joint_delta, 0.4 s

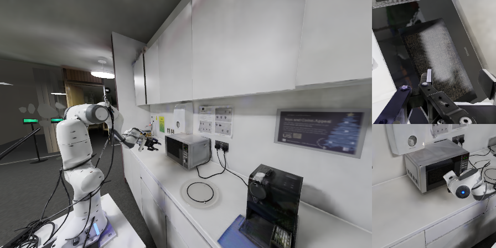R joints 11 -4 16 -135 -83 128 46, 575 120 182, 72 -53 -46, -23 45 -87, 64. Camera -68 -763 562, 76 63 -14, 64 -77 -1

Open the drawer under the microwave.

R550553555513524365545524
